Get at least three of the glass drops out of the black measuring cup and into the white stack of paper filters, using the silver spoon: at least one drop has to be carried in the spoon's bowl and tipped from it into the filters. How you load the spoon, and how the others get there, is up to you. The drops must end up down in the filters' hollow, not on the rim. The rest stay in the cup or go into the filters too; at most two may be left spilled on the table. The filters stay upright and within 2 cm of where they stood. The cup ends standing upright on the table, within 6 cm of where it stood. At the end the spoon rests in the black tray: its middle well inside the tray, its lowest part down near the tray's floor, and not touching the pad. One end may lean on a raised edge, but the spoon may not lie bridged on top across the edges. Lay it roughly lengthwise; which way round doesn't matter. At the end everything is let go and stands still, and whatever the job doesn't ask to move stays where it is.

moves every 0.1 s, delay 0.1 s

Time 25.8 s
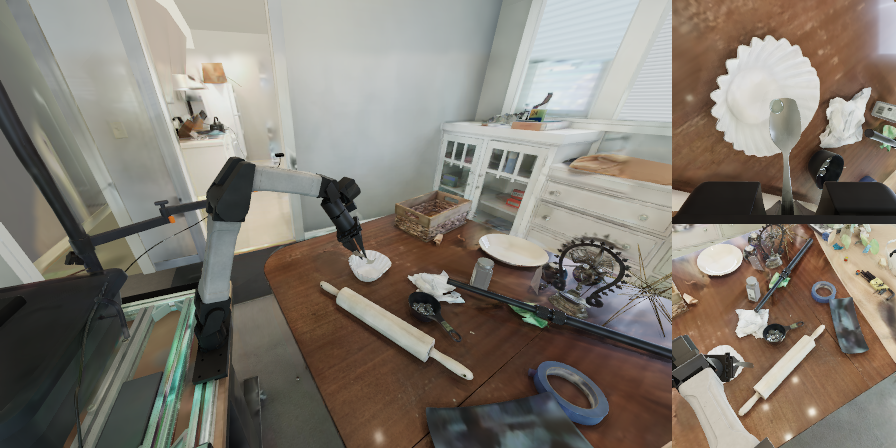C528 R516607401555583492583445505011

R497511509484501491490
R501518504489501496490
R503521500492502499490
R505521497494503500490
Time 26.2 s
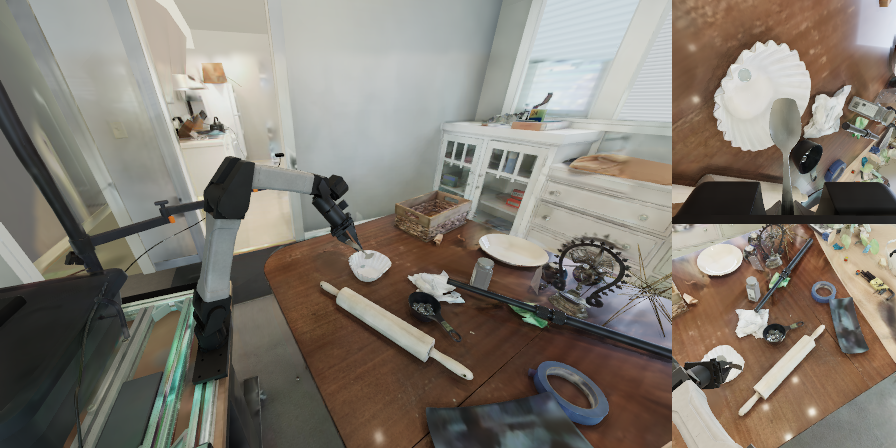C528 R514604404562577485579439512011

R504521498495502500490
R504522498496502501490
R504522499496502501490
R503520499497502501490
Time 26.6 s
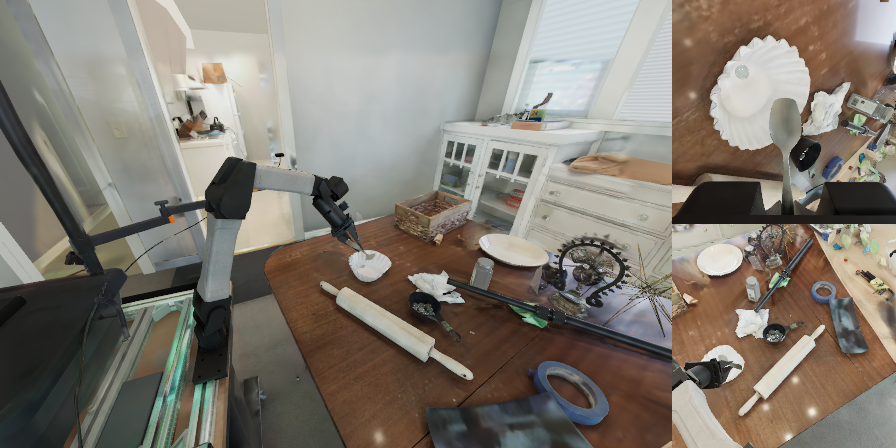C528 R515606403562576483578439513011

R501514499
R501506499
hold
R501498501
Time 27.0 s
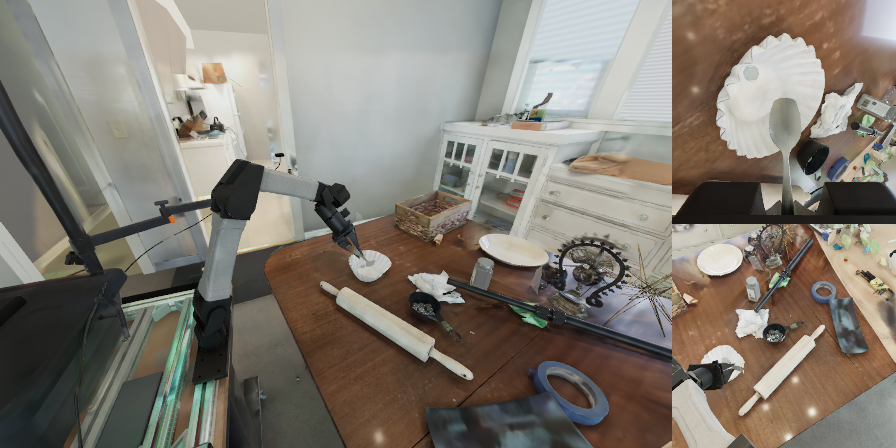C528 R515610403561576481579440513010

hold
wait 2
R496492499500500503490
R491485498501501505490
R500479482509509506490
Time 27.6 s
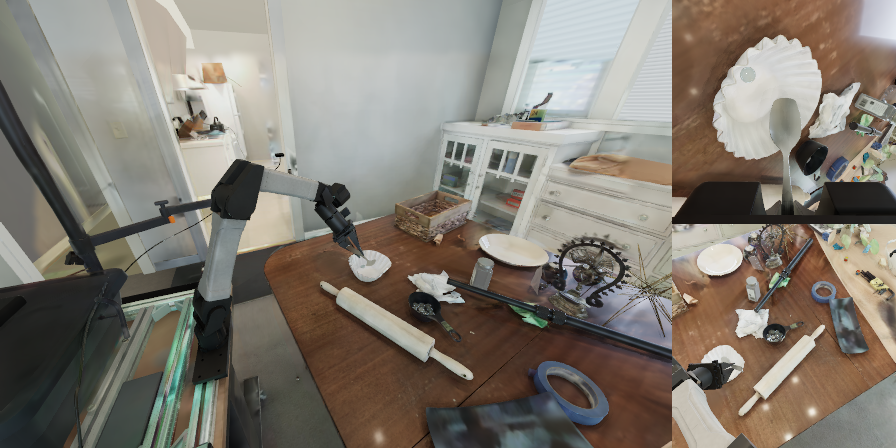C528 R515609403561577480579440513010

R511474468518517506490
R525476450528524504490
R534477435533530501490
R535478432535530499490
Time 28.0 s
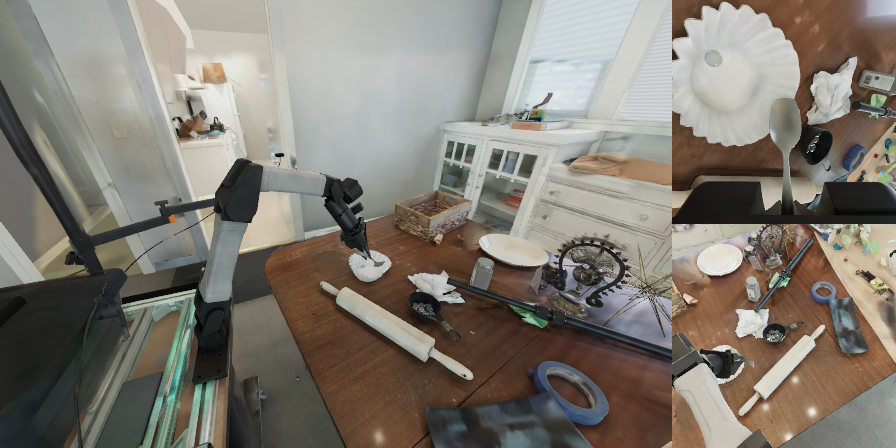C528 R524606389554582481580443483010

R535476437536528495490
R536475442536526492490
R537477444536524490490
R541479444535523487490
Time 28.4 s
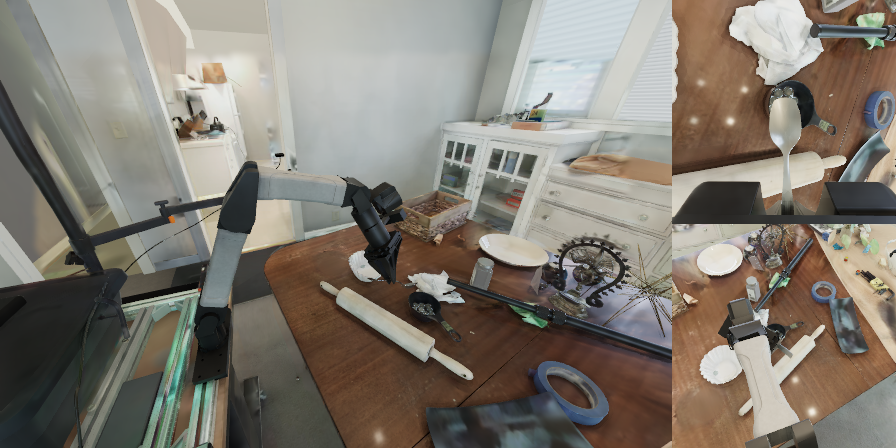C528 R535604363551585486564452440010

R545484443534521486490
R547493443532519486490
R548502443531517487490
R546509443530515487490
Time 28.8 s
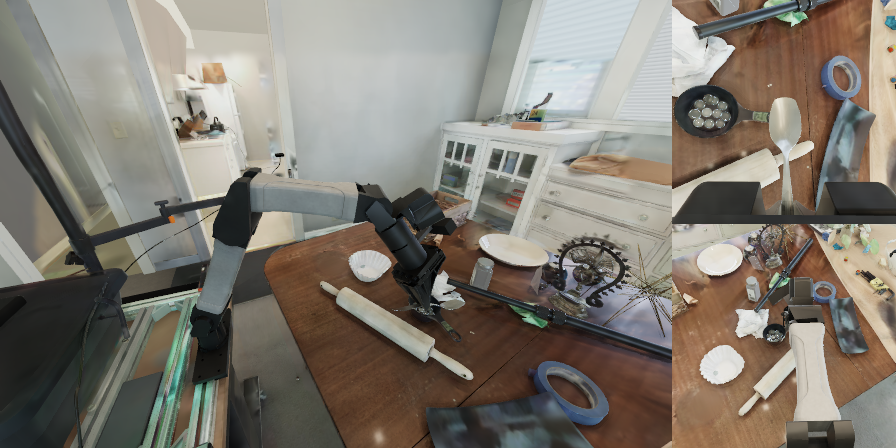C528 R548601338560580493537466414010

R546508443529513485490
R547510442526511483490
R548511441523510481490
R542521450519507483490
